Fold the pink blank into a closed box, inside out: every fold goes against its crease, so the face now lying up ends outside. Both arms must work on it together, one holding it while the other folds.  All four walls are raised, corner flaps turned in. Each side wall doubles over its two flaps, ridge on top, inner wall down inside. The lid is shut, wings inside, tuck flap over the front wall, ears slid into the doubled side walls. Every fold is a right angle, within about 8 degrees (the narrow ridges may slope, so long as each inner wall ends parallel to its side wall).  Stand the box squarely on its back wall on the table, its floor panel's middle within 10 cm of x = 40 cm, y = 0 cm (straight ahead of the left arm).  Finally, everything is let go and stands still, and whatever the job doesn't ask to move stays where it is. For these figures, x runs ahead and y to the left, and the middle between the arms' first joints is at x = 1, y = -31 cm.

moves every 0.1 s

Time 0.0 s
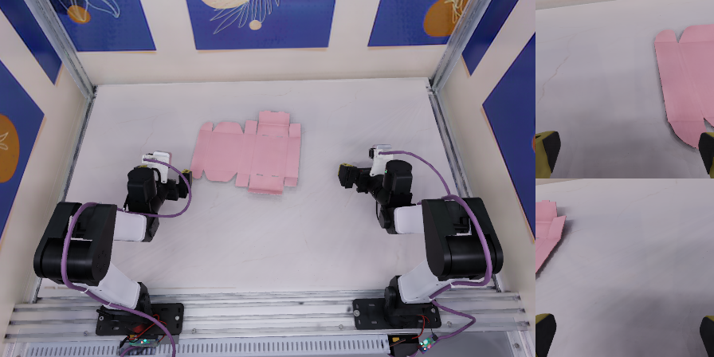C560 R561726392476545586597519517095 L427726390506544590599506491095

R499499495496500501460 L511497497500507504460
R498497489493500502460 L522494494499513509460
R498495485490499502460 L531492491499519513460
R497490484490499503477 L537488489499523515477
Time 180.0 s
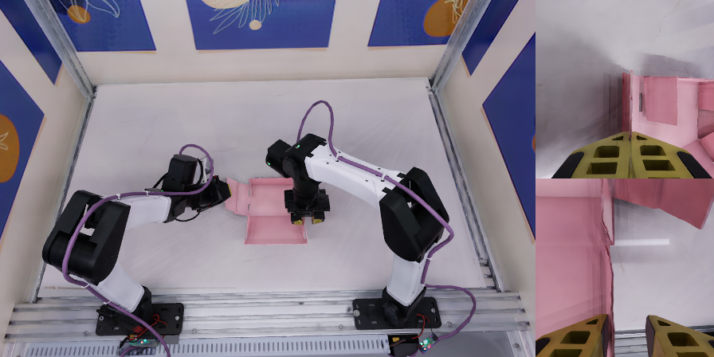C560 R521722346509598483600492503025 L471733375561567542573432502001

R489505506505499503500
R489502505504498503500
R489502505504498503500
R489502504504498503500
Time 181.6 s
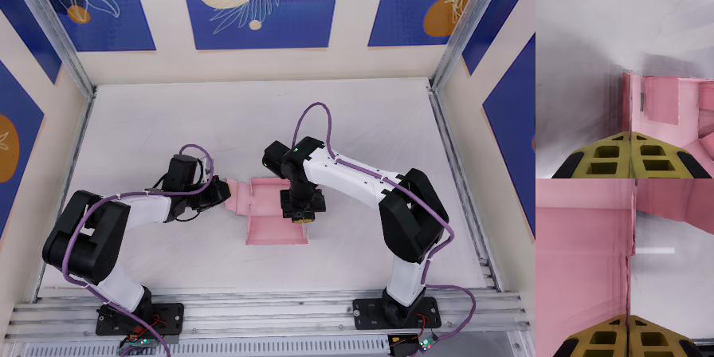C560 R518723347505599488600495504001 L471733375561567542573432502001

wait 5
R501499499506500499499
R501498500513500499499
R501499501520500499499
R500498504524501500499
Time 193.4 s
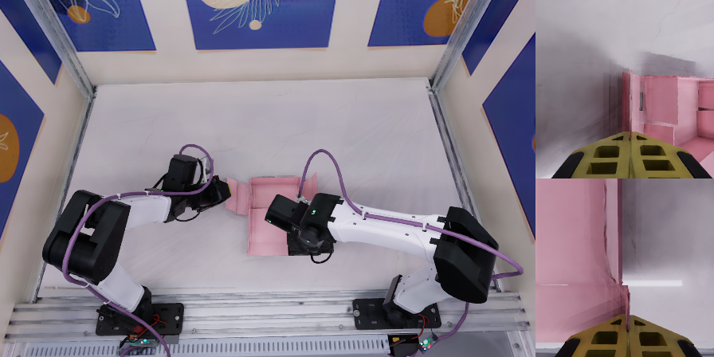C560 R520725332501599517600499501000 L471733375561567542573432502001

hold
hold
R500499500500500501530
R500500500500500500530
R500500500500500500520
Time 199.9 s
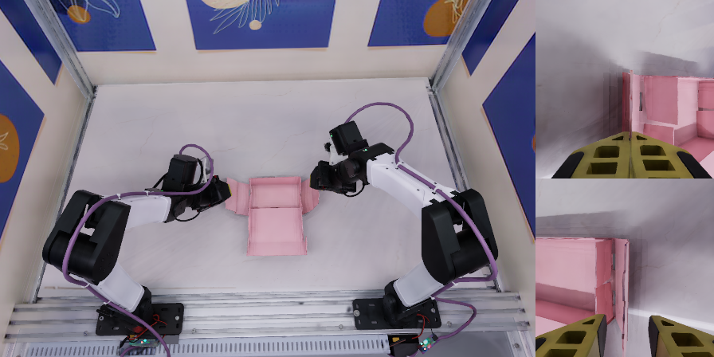C560 R531723374465590525593536501029 L471733375561567542573432502001

R494513503
R494513501
R493513501
R494511499
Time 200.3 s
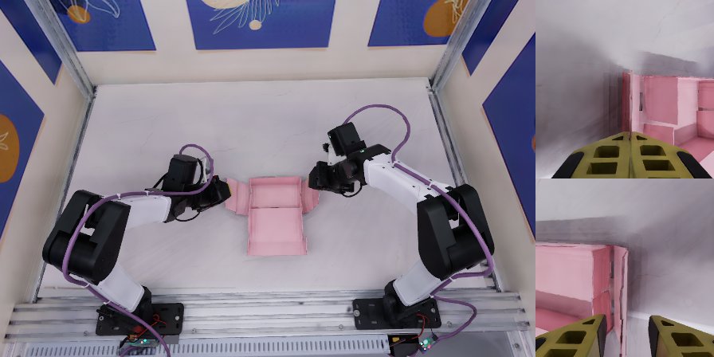C560 R530726375465590526593536501029 L471733375561567542573432502001

R495508498
R496506498
R496505497
R497505497
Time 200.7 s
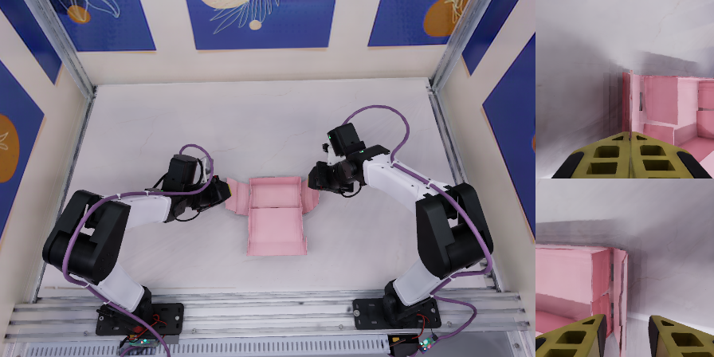C560 R530726376465590526593536501029 L471733375561567542573432502001

R497506497
R497505497
R497503498
R497501498
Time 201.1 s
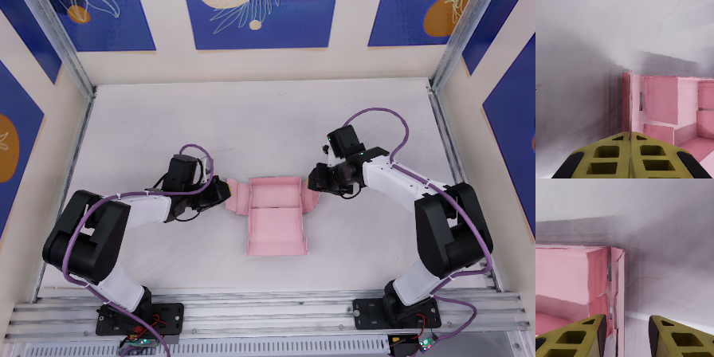C560 R530727375464590526593537500029 L471733375561567542573432502001

R497500498
R498500499
hold
hold
hold
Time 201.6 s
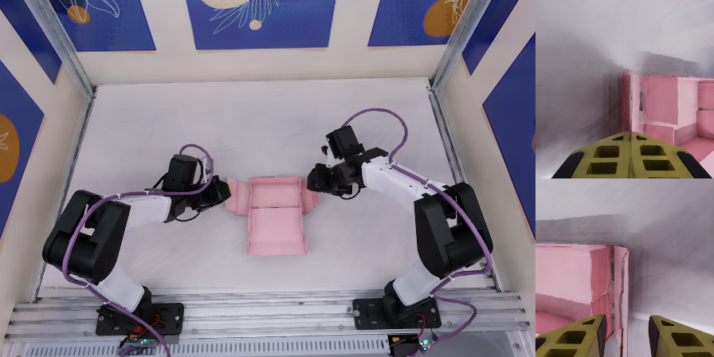C560 R529727375464590526593537500029 L471733375561567542573432502001

R500500500500500500471
R500500500500500500470
R500500500500500500488
hold
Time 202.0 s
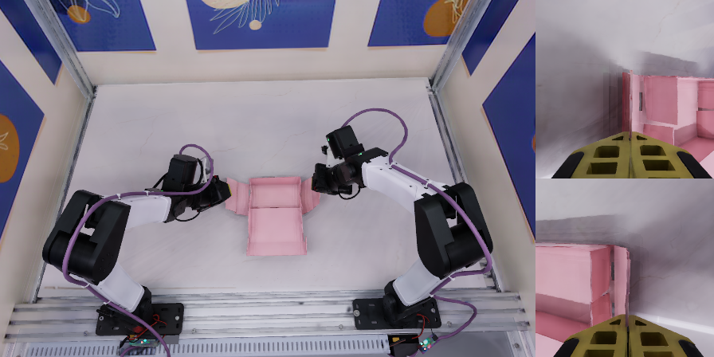C560 R529727375464590526593537501001 L471733375561567542573432502001

hold
hold
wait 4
R495498500498500492500
R491495499497499485500
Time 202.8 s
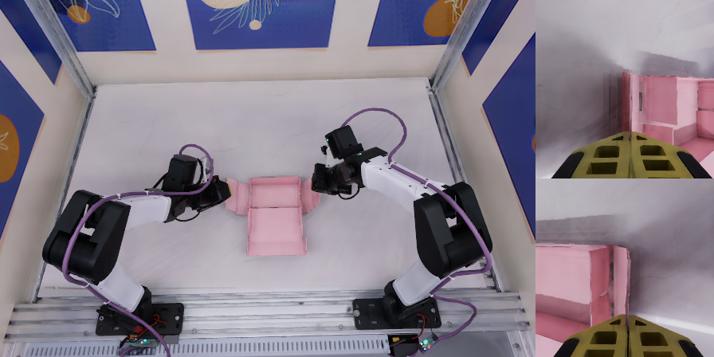C560 R528727375466591525594535501001 L470733375561567542574432502001

R487494499496499480500
R490496497496500479500
R501499495495501479500 L502499499
R509500494496502483500 L502499498
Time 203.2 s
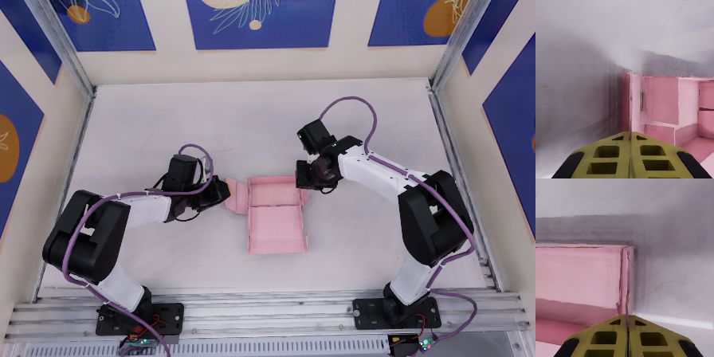C560 R521726376480595524598520503001 L470733375560568543574432504001

R507500494496502485500 L502499498
R505500494496502485500 L501499499
R501499494495502484500
R501498494495502484500 L501499499
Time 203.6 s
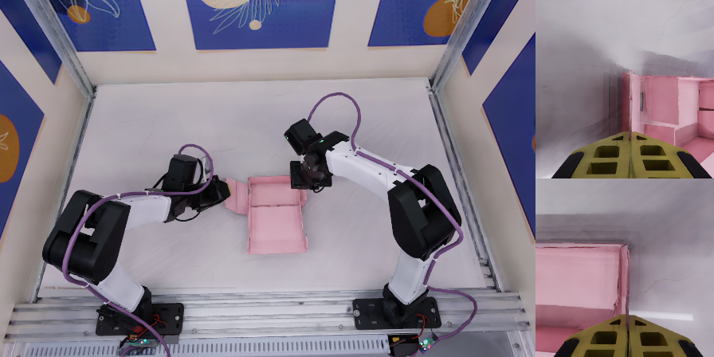C560 R521726376492597523600507503001 L470733375560568543574432504001

R502497494496502488500 L502499498
R503497494496502493500 L502499498
R504497493496502496500 L501500499
R503497495497502497500 L501500499
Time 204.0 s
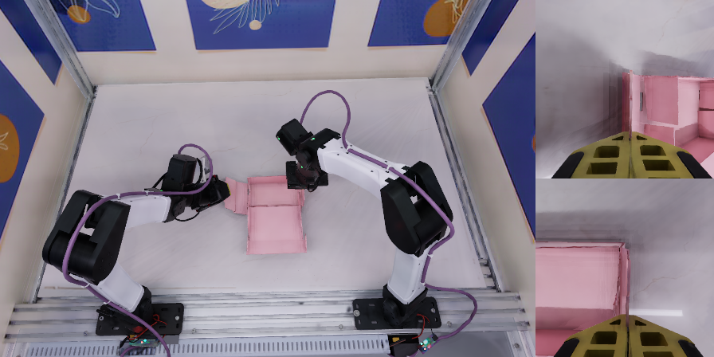C560 R520726376498598522600502502001 L470733375560568543574433503001

R503497495497502497500
R503498495497501497500
R503498496498501498500
R503499496
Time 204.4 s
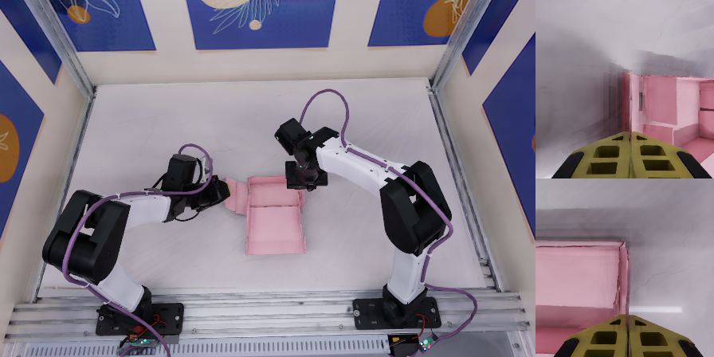C560 R520726375499598520600501501001 L470733375561567543573432502001

R503500497
R502500499
hold
hold
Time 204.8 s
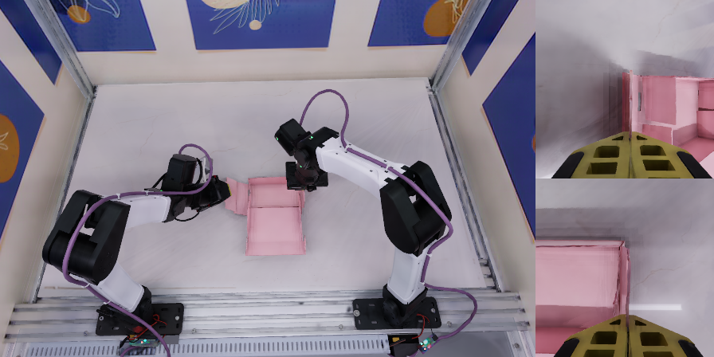C560 R520726375500598519600500501001 L470732375561567542573432502001

hold
R501500500500500499516
R501500500500500500516
R501500501500500500512
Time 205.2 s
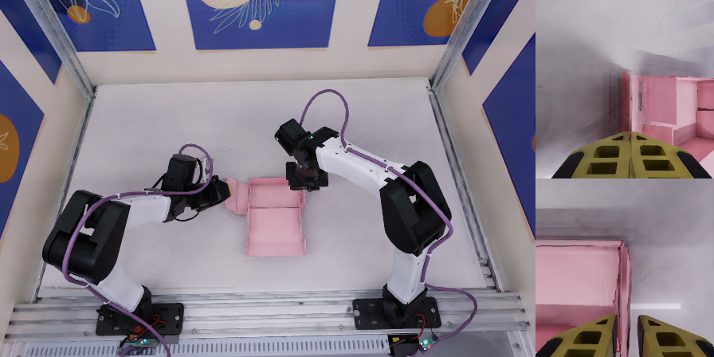C560 R521726374500598519600500501015 L470732375561567542573432501001

hold
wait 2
R499481500
R498461499
R498464499
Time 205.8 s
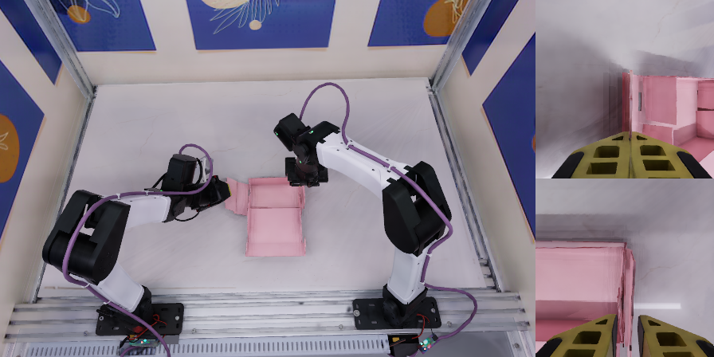C560 R519720376499598520600501501015 L470732375561567542573432501001

R500478496
R514494490498500498514
R523497491498500498514
R529497494499500499520
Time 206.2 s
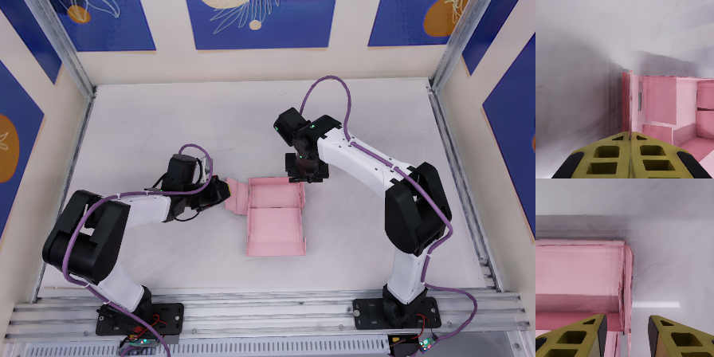C560 R520717376500598519600500501029 L470732375561567542573432502001

R535496494500499500514
R530501496501499501509
R522508497502498501500
R506513499503498502500
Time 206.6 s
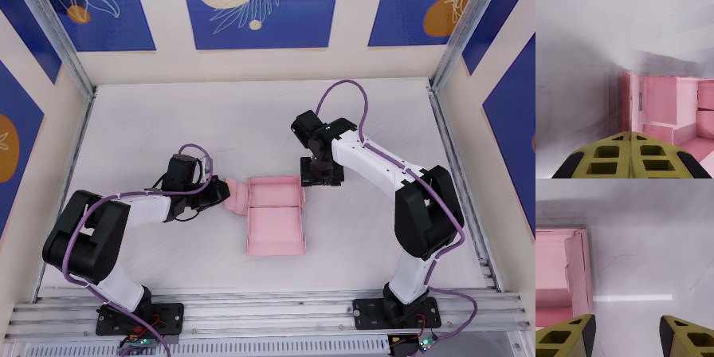C560 R530721373503599514600497500043 L470733375561567542573432502001

R495515502504498503500
R483509506506499504500
R475508507506499503500
R471511505505499503500
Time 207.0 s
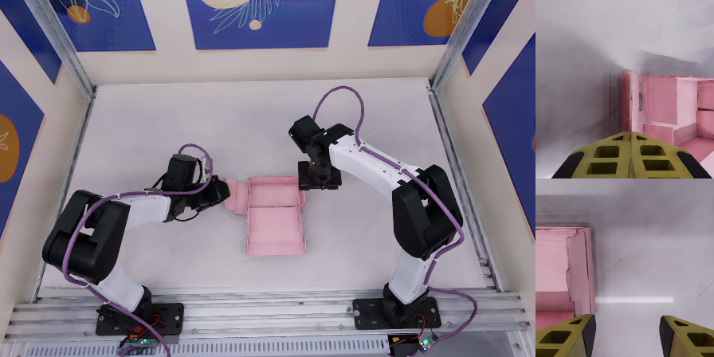C560 R527724372502599515600498502043 L470733375561567543573432502001

R470515505504500502500
R477516508504502502500
R483515510505503503500
R487513511506502503500
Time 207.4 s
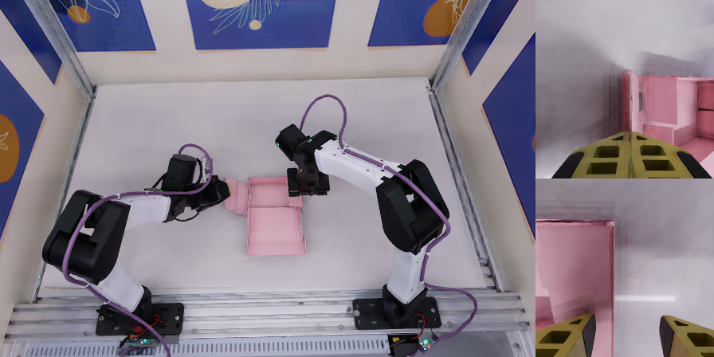C560 R522730372502599514600498502043 L470733375561567543573432502001

R491509510506502503500
R493511506505501502500
R496513503503501501500
R498516502
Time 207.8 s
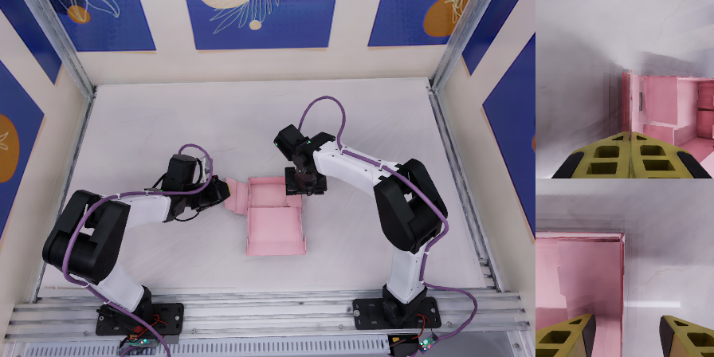C560 R520731373500599517600500502043 L470733375561567543573432502001

R498516502
R498516502
R499516502
R499513501
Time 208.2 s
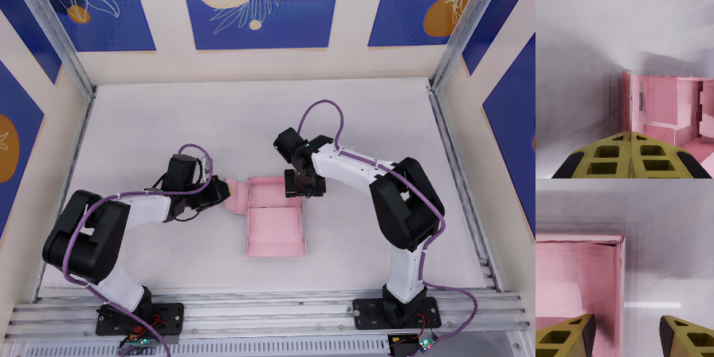C560 R520734373500599516600500502043 L470733375561567543573432502001

R499510501
R499507502
R498506502
R499506501
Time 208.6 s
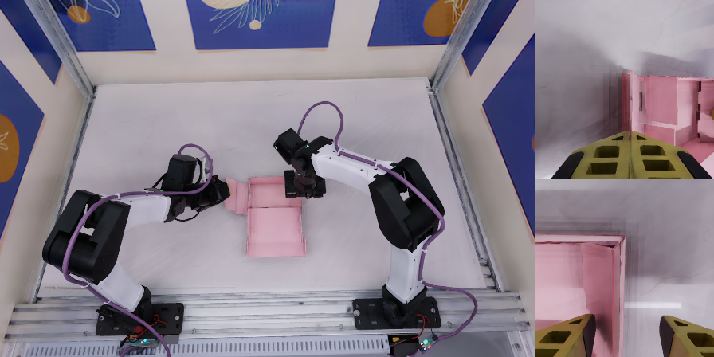C560 R520735374500599517600500502043 L470733375561567543574432502001

R499506501
R499505501
R499503501
R499501502
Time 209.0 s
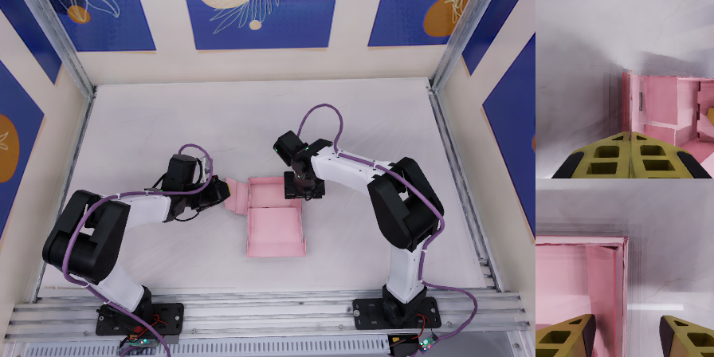C560 R519736374499598518600501501043 L470733375561567543574432502001

hold
R502500501
R502500500
R502500499
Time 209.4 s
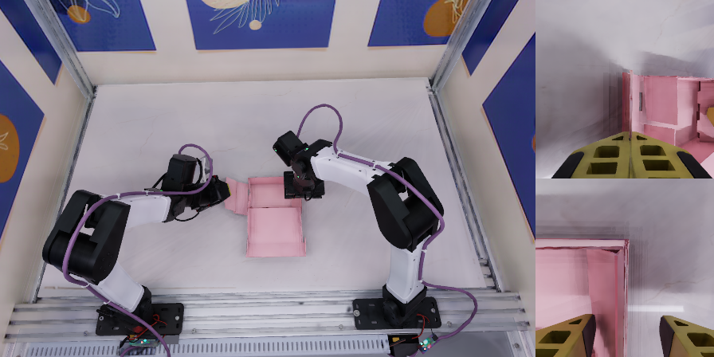C560 R519736374499598518600500501043 L470733375561567543573432502001

hold
hold
R500500500500500499464
R500500500500500500464
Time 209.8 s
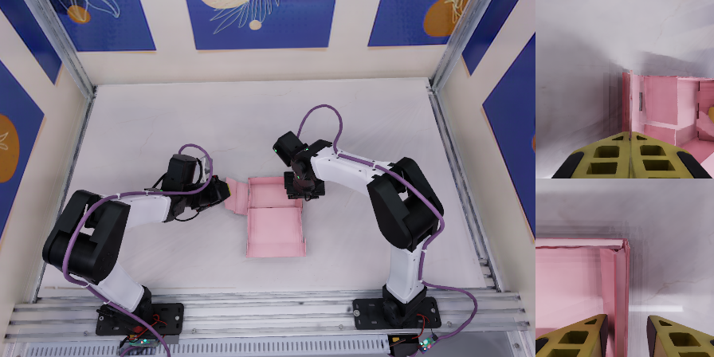C560 R520736374500598519600500501017 L470733375561567543573432502001

R500500500500500500481
hold
hold
hold
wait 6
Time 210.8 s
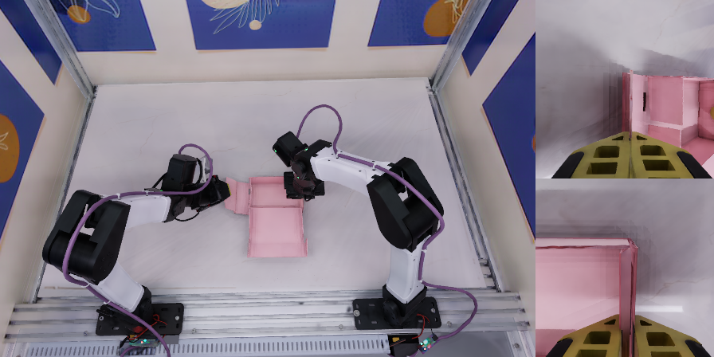C560 R520736374500598519600500501006 L470733375561567543573432502001

R501500500500500500494
R501500500500500500494
R501500500500500500495
R501500500500500500495
R500501499500500500495
R500501499
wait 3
R501500500500500500517
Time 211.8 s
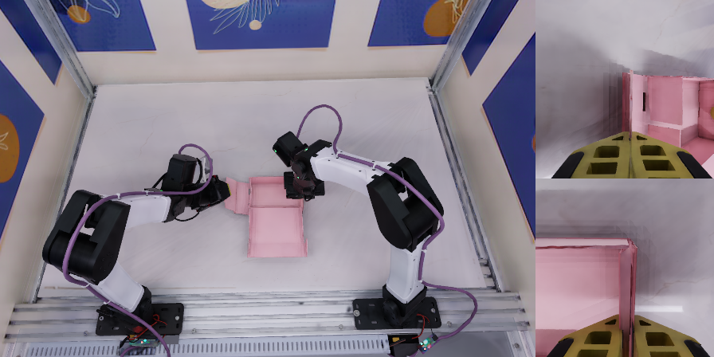C560 R520736374500598519600500501007 L470733375561567543573432502001

R500500500500500500517
R500500499500500500513
R498497502
R498497503
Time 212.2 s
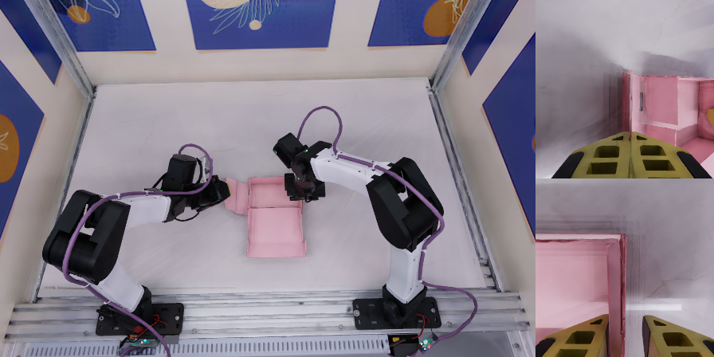C560 R520737373501598518600499501021 L470733375561567543573432502001

R498497503
R498484500
R498471497
R498458495
R498447492
R499454491
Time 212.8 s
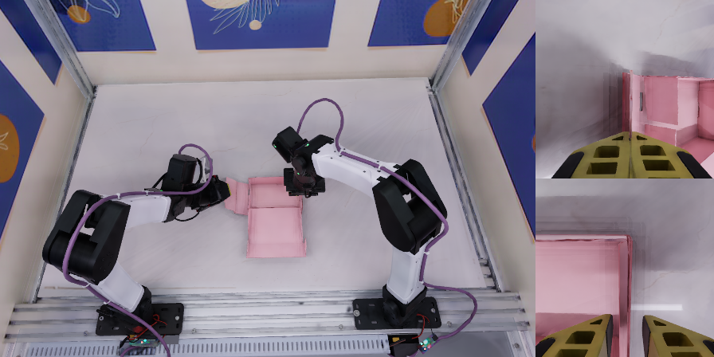C560 R519729374499598519600501501021 L470733375561567543573432502001

R501468490
R504483490
R504489491
R503489493
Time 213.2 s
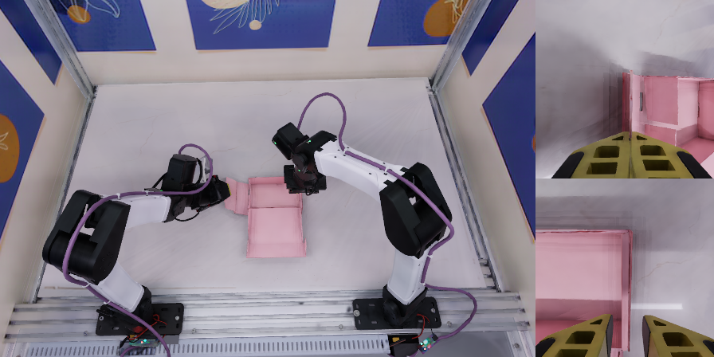C560 R519726372500598519600500501021 L470733375561567543573432502001

R502489494
R501488496
R499489499
R499492501
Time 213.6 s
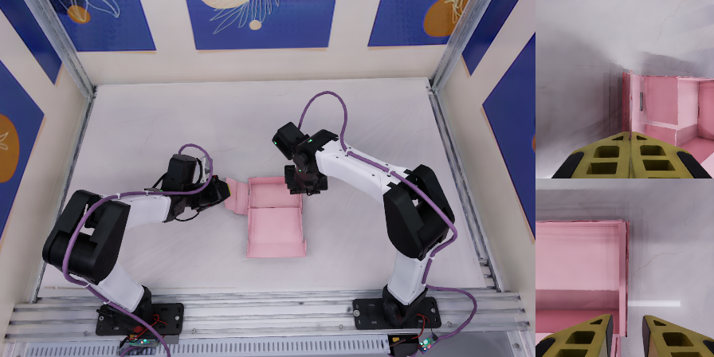C560 R520724371500598519600500501021 L470733375561567543573432502001

R499497501
hold
hold
hold
R504501502502493502500
